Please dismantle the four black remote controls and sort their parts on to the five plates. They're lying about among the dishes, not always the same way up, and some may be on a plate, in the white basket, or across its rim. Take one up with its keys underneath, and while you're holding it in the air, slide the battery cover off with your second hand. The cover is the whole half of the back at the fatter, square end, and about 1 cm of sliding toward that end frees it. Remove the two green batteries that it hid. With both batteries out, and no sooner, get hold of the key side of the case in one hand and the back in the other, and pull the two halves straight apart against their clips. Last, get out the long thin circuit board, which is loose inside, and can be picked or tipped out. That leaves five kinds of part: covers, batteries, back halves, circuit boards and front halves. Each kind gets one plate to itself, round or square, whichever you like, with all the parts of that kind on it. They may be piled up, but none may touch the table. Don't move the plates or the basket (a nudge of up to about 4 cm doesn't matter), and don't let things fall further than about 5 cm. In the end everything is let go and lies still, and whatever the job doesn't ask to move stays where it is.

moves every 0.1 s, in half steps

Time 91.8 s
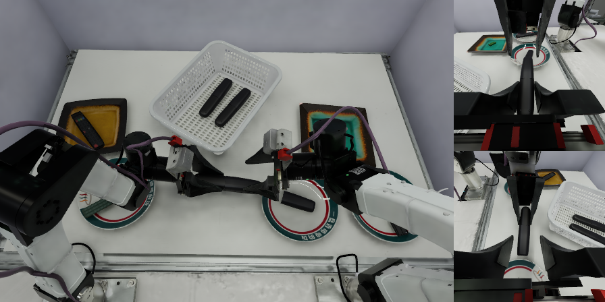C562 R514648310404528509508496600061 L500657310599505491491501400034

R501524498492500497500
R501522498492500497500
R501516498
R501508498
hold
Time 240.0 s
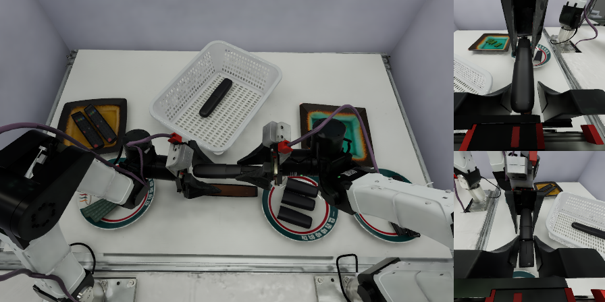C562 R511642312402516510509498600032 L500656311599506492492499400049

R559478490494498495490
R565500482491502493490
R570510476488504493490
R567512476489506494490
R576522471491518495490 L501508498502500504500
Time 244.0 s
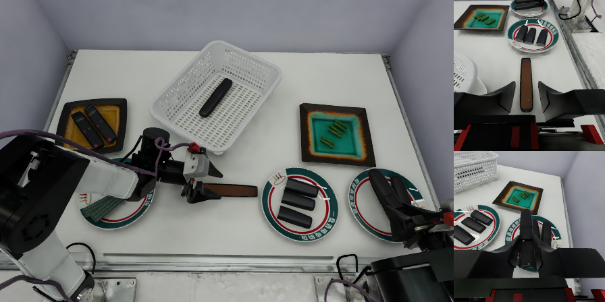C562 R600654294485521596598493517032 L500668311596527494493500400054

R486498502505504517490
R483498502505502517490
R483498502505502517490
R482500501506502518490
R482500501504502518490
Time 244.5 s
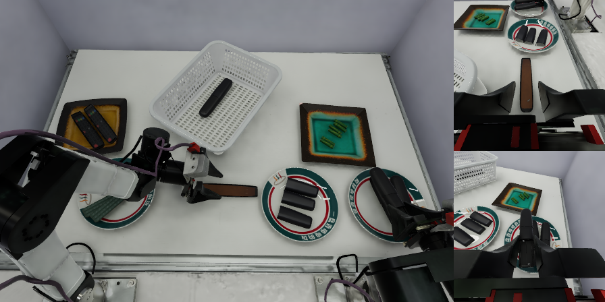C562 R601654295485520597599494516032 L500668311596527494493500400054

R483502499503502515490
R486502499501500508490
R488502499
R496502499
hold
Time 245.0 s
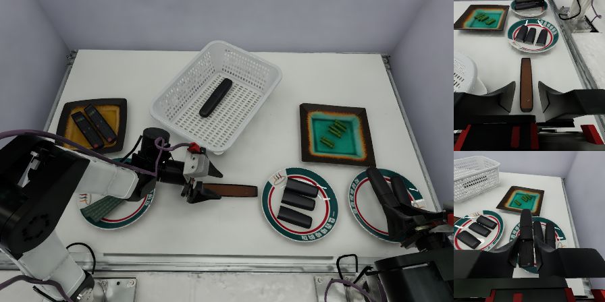C562 R598654295484518597599500516032 L500668311596527494493500400054

hold
hold
hold
hold
hold
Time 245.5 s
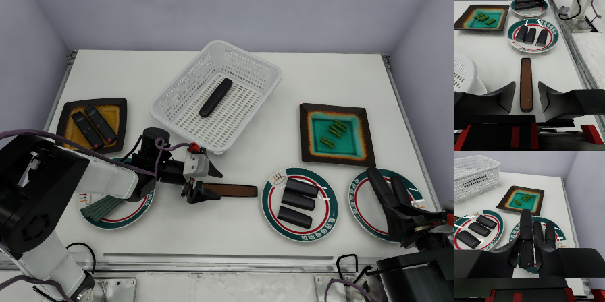C562 R598654295484518597599500516032 L500668311596527494493500400054

R500530500 L500508500
R500560500503500500490 L502518501500498500500
R503566500 L503526502
R512554501503500492490 L503532502
R523536503504500482490 L503532502
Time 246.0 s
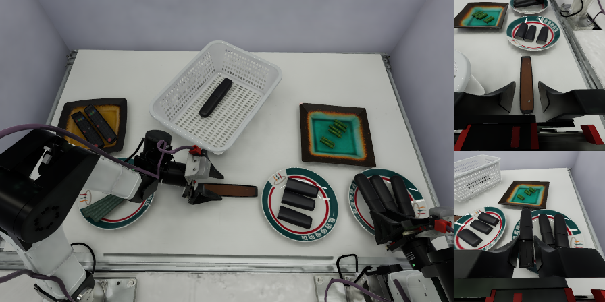C562 R596664294483517597598508516032 L500672311596527493493501400054

R525528504506500477490 L502530504
R520520503504500482490 L502530504499496502500
R516510502503500487490 L502530504
R516502502503500487514 L502520504
R513498503502500491512 L502512504
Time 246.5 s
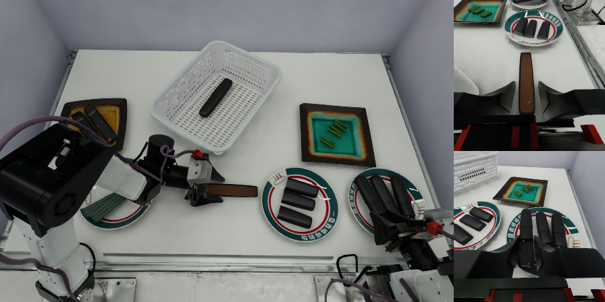C562 R597667294484517597599502516038 L501676312596527493493501400054

R510498503502500491510 L499508504499494502500
R509498502502500494500 L498508503499494502500
R506498502 L496508502496494502500
L496510499496496502500
L495510496496496502500
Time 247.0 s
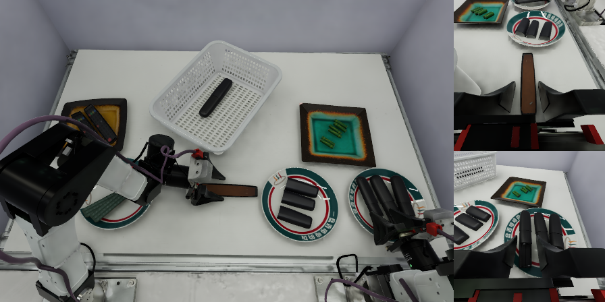C562 R598667294485517597599499516043 L502676313596527495494502400054

L495508496
R500486500 L495508496
R500474500 L495508493
R500466500 L495508493
R502464501 L497508495
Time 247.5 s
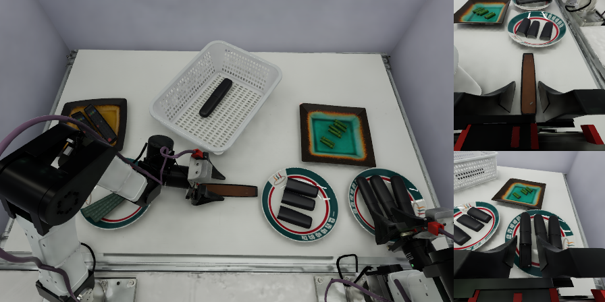C562 R598664294485517597599498516043 L501676313596526496495502400054

R503468500 L497508495
R500472500 L497508495
R500474500 L497508495
R503474500 L497508495
R504472501 L497508495
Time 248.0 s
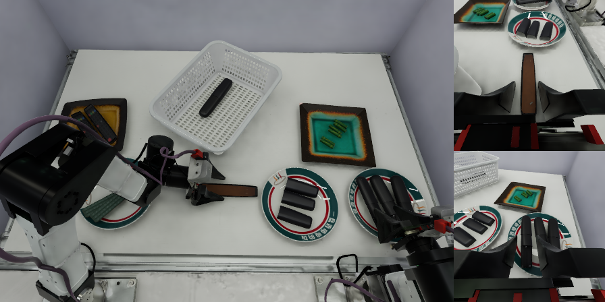C562 R598660294484516597599500516043 L501676313596526496495502400054

R506478499 L497508495
R504484501 L497508495
R503488500 L497508495
R506490499 L497508495
R506492499 L497508495
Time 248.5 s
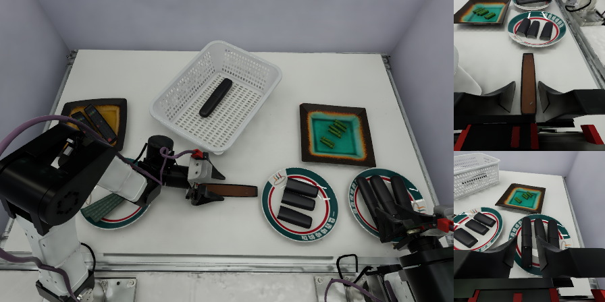C562 R598659294484516597599500516043 L501676313596526496495502400054

R507492501 L497508495
R507494501 L497508495
R503496500 L497508495
L497508495
L497508495
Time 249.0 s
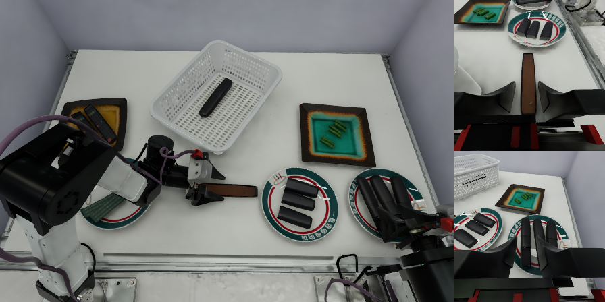C562 R598658294484516597599500516043 L501676313596526496495502400054

L497508495
L497508495
L497508495496500502460
L497508495496500502460
L499506502498500503460
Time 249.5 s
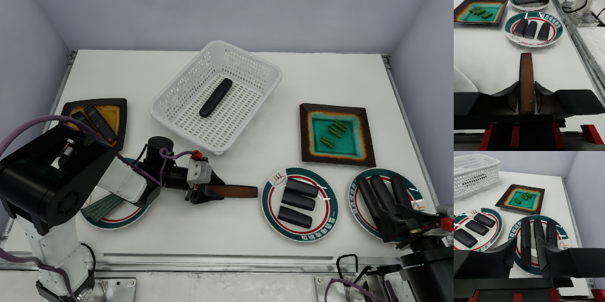C562 R598658294484516597599500516043 L501676311596526494494500400035

L498506506500498503465
L498504506500498503465
L499504507500498503465
L498484506
L498464506
L498444506
L499428507
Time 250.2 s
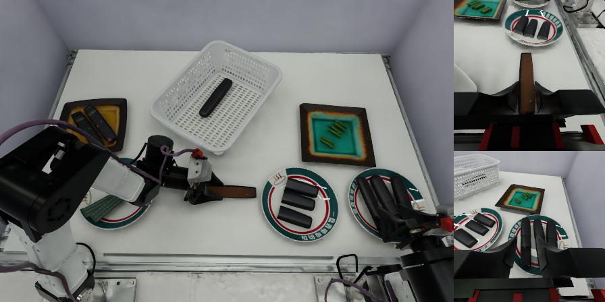C562 R598658294484516597599500516043 L500675310595530495496496400035

L504432511507500498490
L509438515513502493490
L512450517516504490490
L514452518517504488490
L515450520518506486490
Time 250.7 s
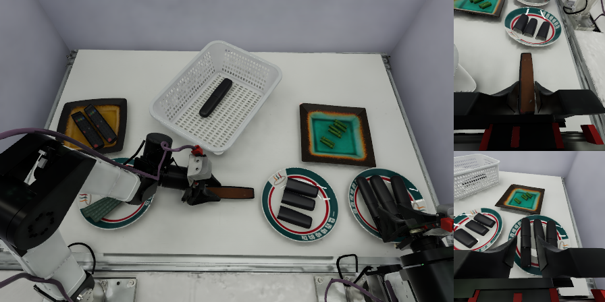C562 R598658294484516597599500516043 L499673309594533495498492400035

L515450520518506486490
L515450520518506486490
L515454520517506488490
L513464516513506490490
L509478512509504492490
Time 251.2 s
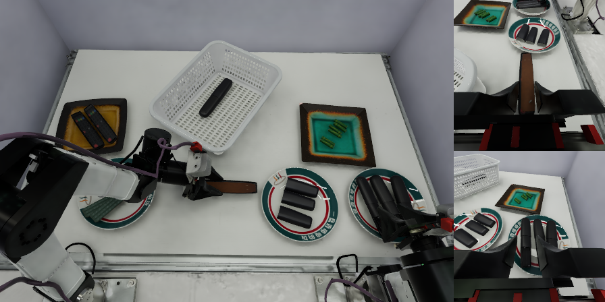C562 R598658294484516597599500516043 L501668312596529496496499400035

L505490504
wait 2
L497506500
L497506500
L498506499
L498506499
L498506499
L498506499
L498506499
L498506499
L498506499
L498506499
L498506499
L498506499
L470496496485490503490
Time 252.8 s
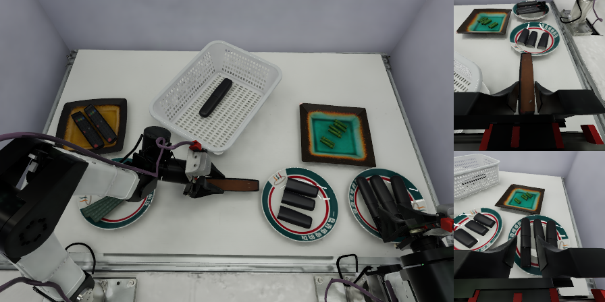C562 R598658294484516597599499516043 L501666312596527495495501400035

L442486495473482505490
L442484493471482505490
L431474484466480504490
L430472473460480502490
L443484465463486502490
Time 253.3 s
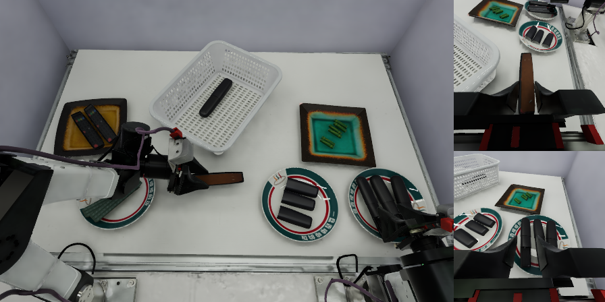C562 R598658294484516597599499516043 L489662314596529506510487401035

L436486465460484502490
L433486462455484503490
L447492461460488502490
L436488462459484501490
L434486461454484500490
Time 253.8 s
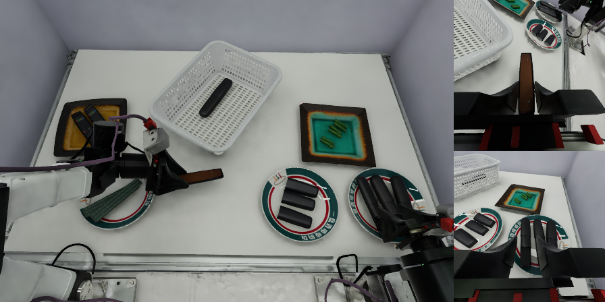C562 R598658294484516597599499516043 L477660313594533513524468408035

L421484458449480500490
L413476465450478499490
L416472464453478498490
L419474461451480497490
L421476455450480496490
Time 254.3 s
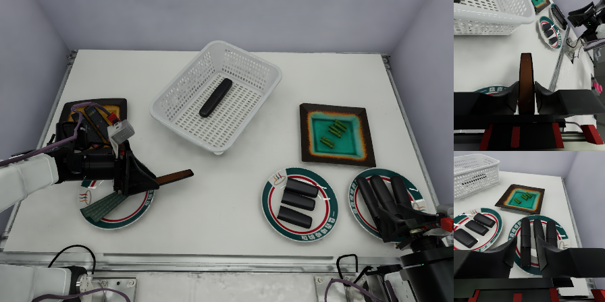C562 R598658294484516597599499516043 L458657311589540522542445428035

L423478455450480496490
L423486452447480496490
L424492451444480497490
L423494452444480499490
L425492453446480501490
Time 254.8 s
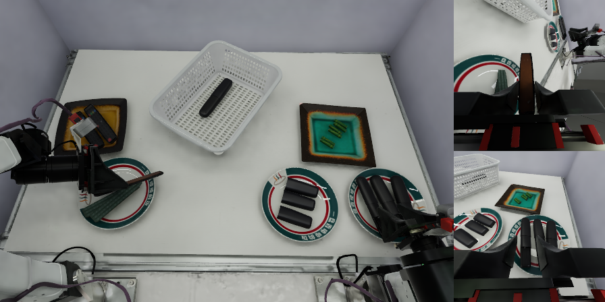C562 R598658294484516597599499516043 L441655309585545527553428455035

L452492457459488501490
L467496461457490494490
L479500465454488487490
L484504472449486480490
L487504477447482476490
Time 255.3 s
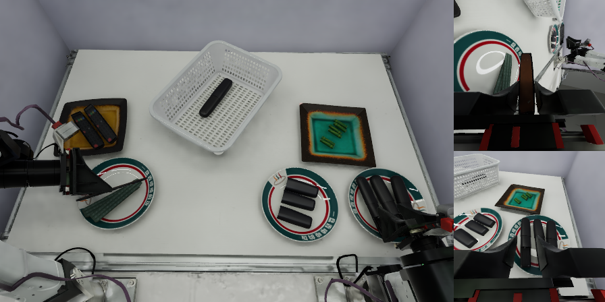C562 R598658294484516597599499516043 L432657306584548525553418479035

L499500479447480474490
L505498481447480471490
L506496482446478468490
L506496487445476467490
L505494491446476465490
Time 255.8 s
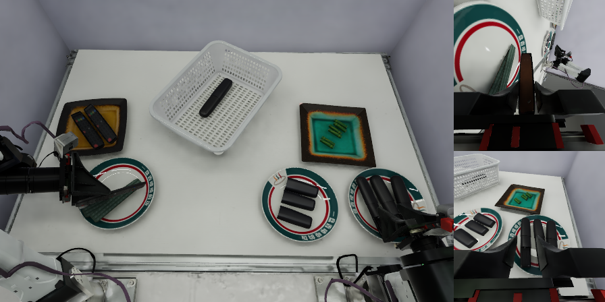C562 R598658294484516597599499516043 L431661304587543523542410509035

L505490494449476465490
L507486498449474465490
L507482498448472466490
L510474500447470471490
L512470501444468474490
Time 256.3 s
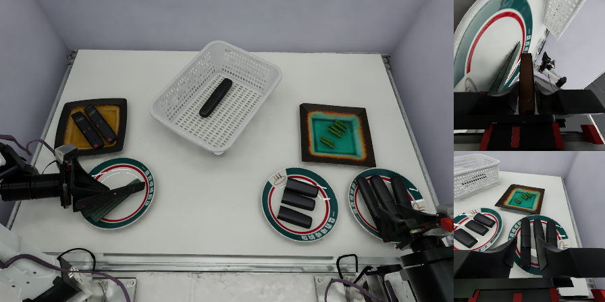C562 R598658294484516597599499516043 L430663304589538525527412538035

L514468501441468479490
L517468501441466481490
L516466500441466484490
L514464501443466488490
L514468501442468490490
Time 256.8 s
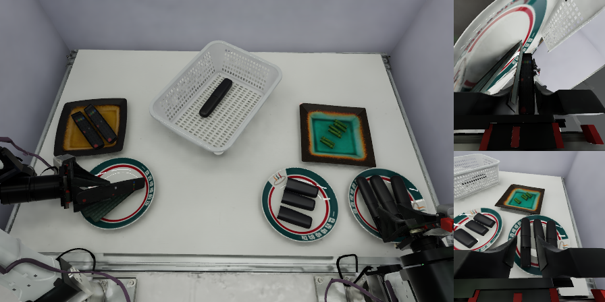C562 R598658294484516597599499516043 L431660306586541530512426567035

L516472500440470489490
L515480494453478491490
L513486490466486491490
L513490487479494494490
L512492484484498495490
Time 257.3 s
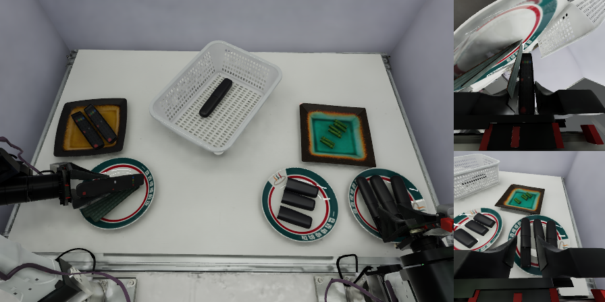C562 R598658294484516597599499516043 L431657308584544532501440580035

L512492484488500496490
L514492483490502497490
L512492484492502497490
L510492487494502498490
L507494491
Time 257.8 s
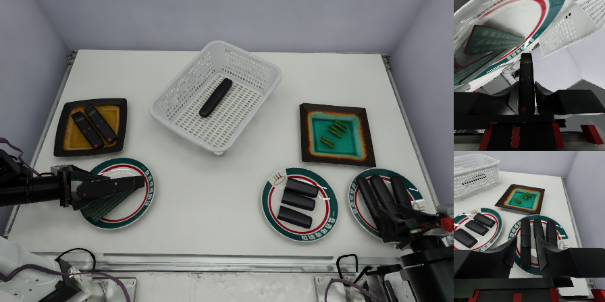C562 R598658294484516597599499516043 L432657306584545531501443582035

L507496495
L504498498
hold
hold
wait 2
L507478485502498501490
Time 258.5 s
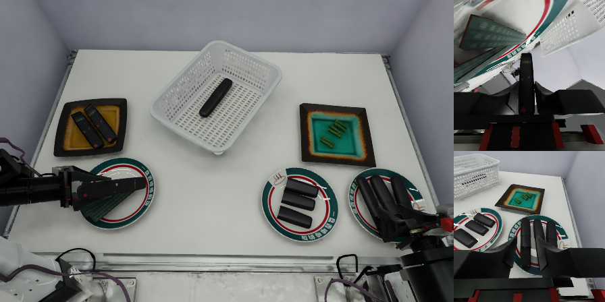C562 R598658294484516597599499516043 L433656305584545530501444583035

L514456470503498505490
L506422487507498521490
L491398511511496534490
L476398537512494543490
L468404551513494546490
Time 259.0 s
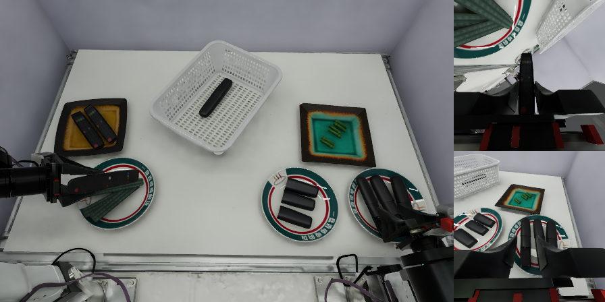C562 R598658294484516597599499516043 L433640305575556535511437577035

L465422551510492546490
L463434550507490546490
L462442551509490550490
L459444555512490553490
L456450559516488554490
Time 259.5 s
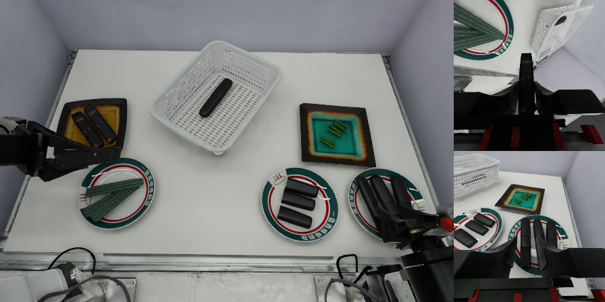C562 R598658294484516597599499516043 L429627313555573541528438573035

L453456560516488554490
L449462564519488556490
L446464572524488560490
L443468575527488562490
L441470578530488562490
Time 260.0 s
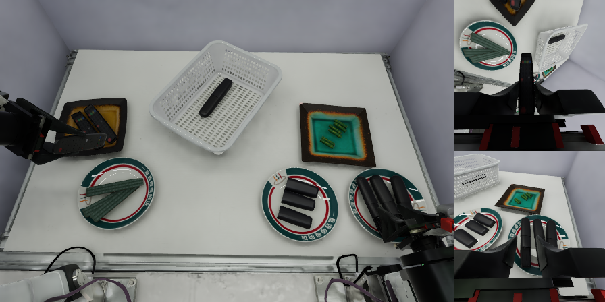C562 R598658294484516597599499516043 L426623319531583545544445571035

L437474583532488563490
L433476588534488563490
L434480590536488564490
L433482592538488565490
L434492590538488565490
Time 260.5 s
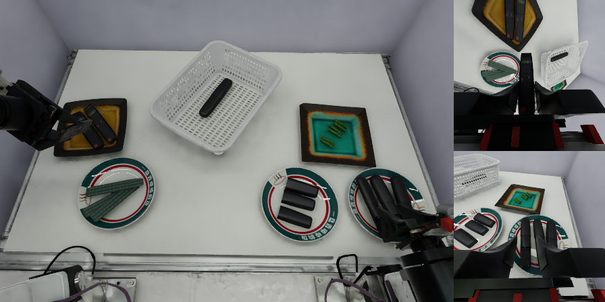C562 R598658294484516597599499516043 L420624327504584554559454566035

L435504589536488564490
L432514589536488564490
L433512592538488565490
L433512595541490568490
L433510598542490569490
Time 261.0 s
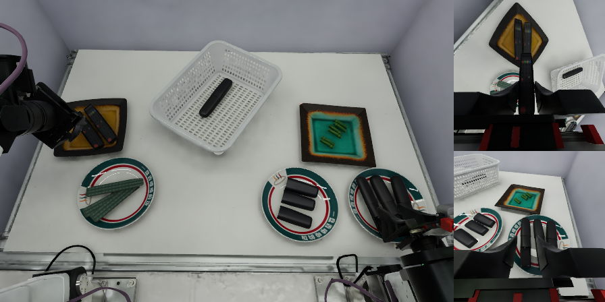C562 R598658294484516597599499516043 L414635335478576561570470564035

L433516598544490567490
L435520599544488567490
L436526597542488563490
L440524595543488562490
L444516591544488557490
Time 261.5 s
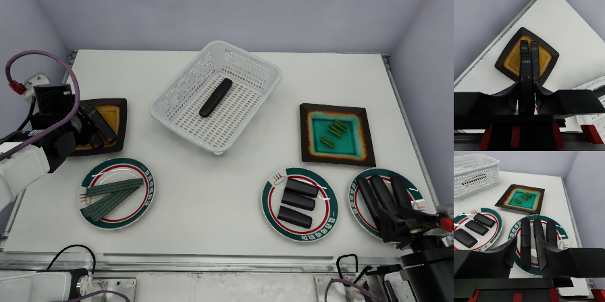C562 R598658294484516597599499516043 L408651343456560567578488562035

L448510586543488555490
L454508581544490550490
L456506575542490546490
L463486560538490535490
L469478552537490527490
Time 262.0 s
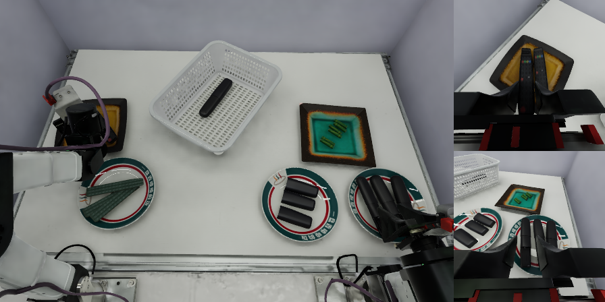C562 R598658294484516597599499516043 L403664351445544571579501561035

L475472544535492523490
L477486538532492520490
L482494526525492517490
L484490523523492513490
L485482522523492510490
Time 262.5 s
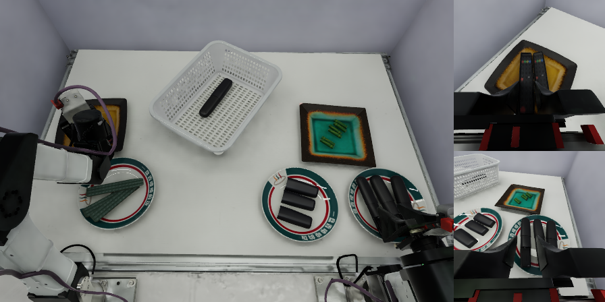C562 R598658294484516597599499516043 L402668354442535573579503561035

L487482520522494507490
L488490516518494506490
L487494513516494505490
L487494513515494507490
L487496513515494507490
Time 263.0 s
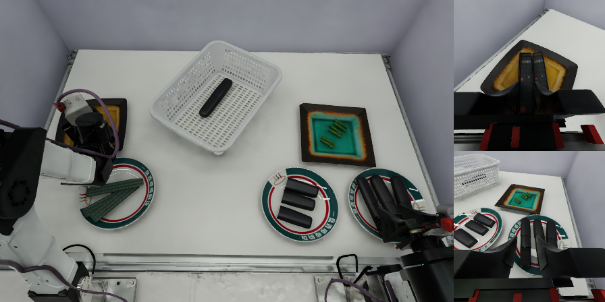C562 R598658294484516597599499516043 L402670355441533574579502562035

L489492511515494507490
L489484511516494505490
L488482509513494506490
L488484509513494506490
L488484509513494506490
